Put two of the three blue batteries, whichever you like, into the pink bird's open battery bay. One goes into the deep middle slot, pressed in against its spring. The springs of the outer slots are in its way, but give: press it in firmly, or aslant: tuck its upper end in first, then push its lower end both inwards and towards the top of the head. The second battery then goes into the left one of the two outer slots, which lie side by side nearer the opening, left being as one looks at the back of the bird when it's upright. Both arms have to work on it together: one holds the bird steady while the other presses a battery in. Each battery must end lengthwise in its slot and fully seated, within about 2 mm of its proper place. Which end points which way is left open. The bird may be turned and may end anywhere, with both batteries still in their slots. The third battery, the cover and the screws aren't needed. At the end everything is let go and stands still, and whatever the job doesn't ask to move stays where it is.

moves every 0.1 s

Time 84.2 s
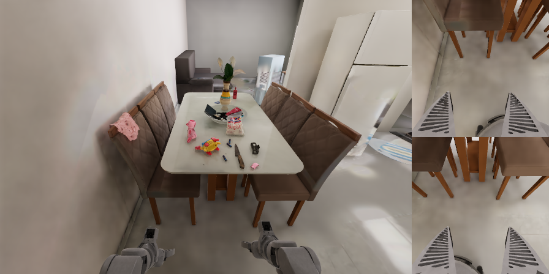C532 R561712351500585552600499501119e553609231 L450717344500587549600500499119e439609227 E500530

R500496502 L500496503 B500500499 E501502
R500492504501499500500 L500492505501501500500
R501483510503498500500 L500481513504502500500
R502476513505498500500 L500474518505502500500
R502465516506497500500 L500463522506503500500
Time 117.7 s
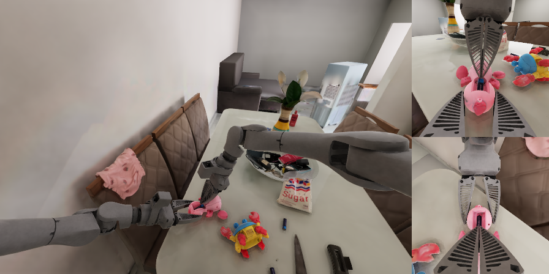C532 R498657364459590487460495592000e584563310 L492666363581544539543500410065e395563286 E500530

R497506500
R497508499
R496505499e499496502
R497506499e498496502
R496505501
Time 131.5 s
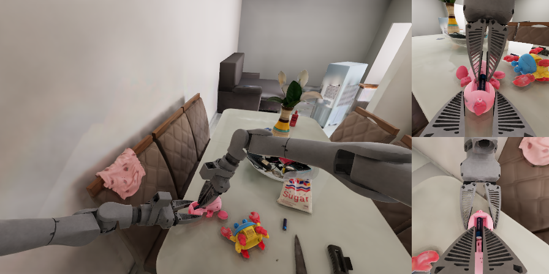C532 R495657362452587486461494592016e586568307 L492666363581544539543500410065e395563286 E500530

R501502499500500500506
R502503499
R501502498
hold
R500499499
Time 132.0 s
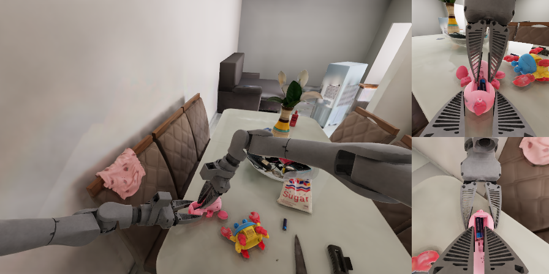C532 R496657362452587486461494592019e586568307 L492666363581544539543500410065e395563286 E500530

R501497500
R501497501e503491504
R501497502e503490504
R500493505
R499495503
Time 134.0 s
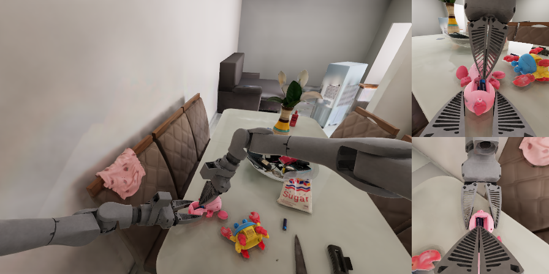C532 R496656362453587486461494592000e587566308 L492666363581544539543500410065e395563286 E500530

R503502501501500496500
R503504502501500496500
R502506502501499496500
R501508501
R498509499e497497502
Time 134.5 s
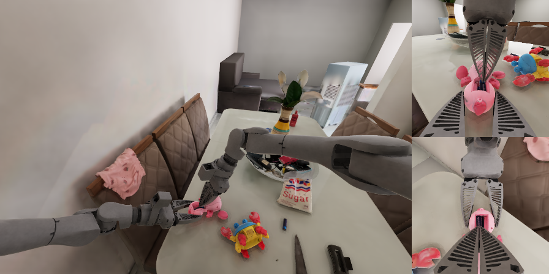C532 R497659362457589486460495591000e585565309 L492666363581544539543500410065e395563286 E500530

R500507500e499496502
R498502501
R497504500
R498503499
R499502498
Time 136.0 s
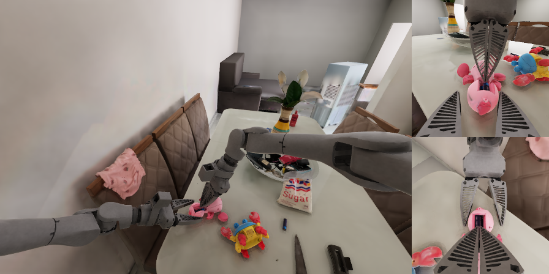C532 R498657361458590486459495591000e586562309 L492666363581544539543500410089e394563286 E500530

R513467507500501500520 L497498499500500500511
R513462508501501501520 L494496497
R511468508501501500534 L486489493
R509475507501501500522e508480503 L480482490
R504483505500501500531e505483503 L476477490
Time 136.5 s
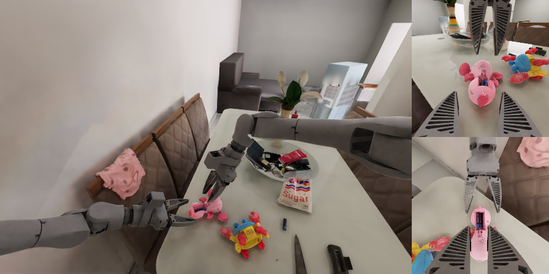C532 R503644363458589486460496592043e592555310 L486662359581544538543499410094e390559282 E500530

R503488507501500500522 L475474490
R501493504501500500511 L481478493
R501497501 L486482496
L493488498
L496492499
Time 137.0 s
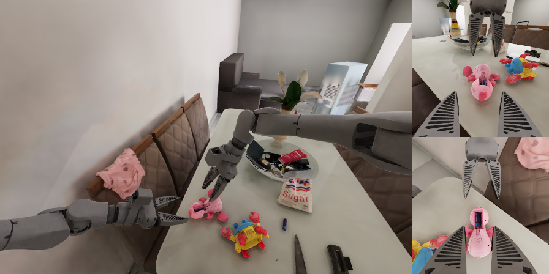C532 R503642364457589486460495591058e592553311 L478655356581544539543500410094e385552276 E500530

Re501492502 L499495499
Re501492502 L500496500
R499496504 L501497501
R498499501 L502497501
L502497501
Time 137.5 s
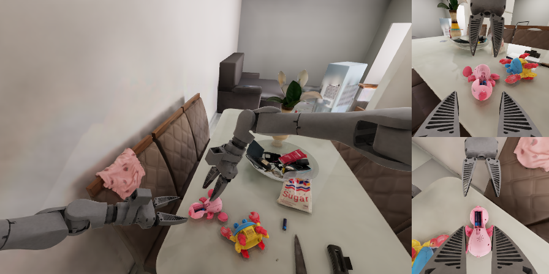C532 R503641364458590487460495592058e592551311 L478654356581544539543500410094e385551276 E500530

L501498501
L501498500
hold
hold
hold
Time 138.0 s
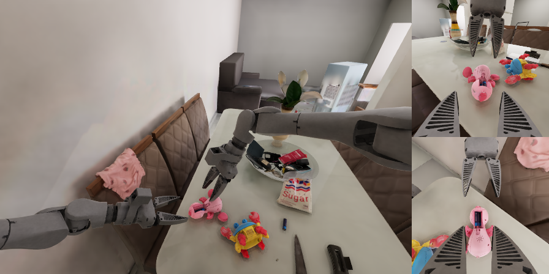C532 R503641364458590487460495592058e592551311 L478654356581544539543500410094e385551276 E500530

hold
hold
hold
hold
hold
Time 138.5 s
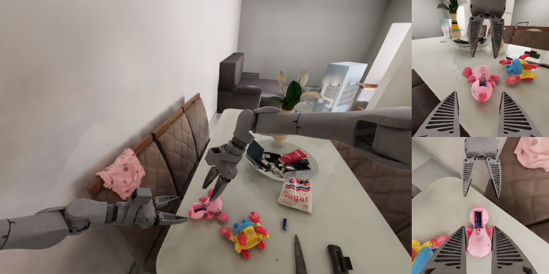C532 R503641364458590487460495592058e592551311 L478653356581544539543500410094e384551276 E500530

hold
hold
hold
hold
hold
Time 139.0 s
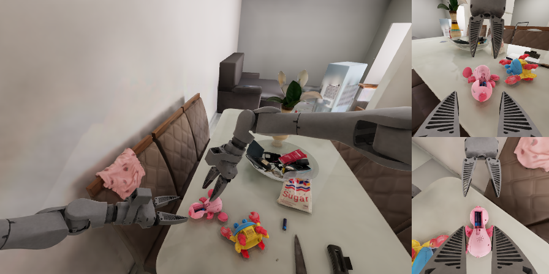C532 R503641364458590487460495592058e592551311 L478653356581544539543500410094e384551276 E500530

done
